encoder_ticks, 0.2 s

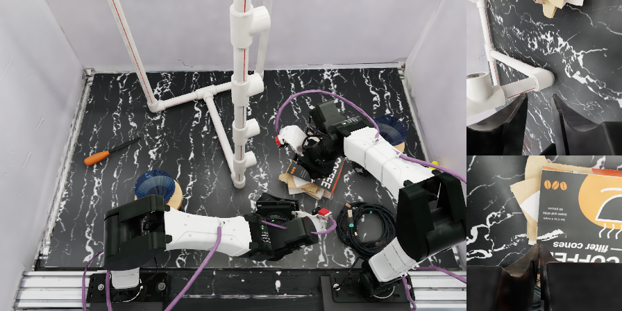R joints 21 91 65 -50 -16 -45, 281 -172 99, 13 34 -93, 93 -37 -1, 0. L joints -81 105 66 -18 -50 23, 195 -49 115, 81 -22 -54, -57 -16 -80, 26. Camera -171 20 976, 50 2 -86, 1 -100 -2
2286,3085,2783,1484,1863,1541,0,1127,3248,2801,1838,1482,2311,26

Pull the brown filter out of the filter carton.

2286,3085,2784,1484,1863,1541,0,1111,3339,2815,1950,1478,2490,27
